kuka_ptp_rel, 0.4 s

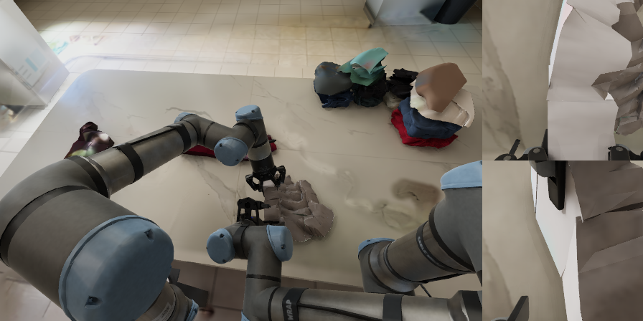R joints 0 -96 -126 -74 60 99, 268 -27 85, 50 -38 -78, -14 -92 36, 87. L joints -109 -102 -108 -75 67 -31, 357 -26 135, -35 -29 -89, 29 -94 19, 45. Camera 7 4 875, 54 11 -84, 13 -99 -4

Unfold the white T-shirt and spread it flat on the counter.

R: PTP_REL {A1 0.54, A2 0.37, A3 -0.15, A4 -0.49, A5 0.24, A6 0.56}
R: GRIP(87.6)
L: PTP_REL {A1 -0.06, A2 -0.01, A3 -0.01, A4 -0.05, A5 -0.05, A6 0.00}
L: GRIP(5.5)
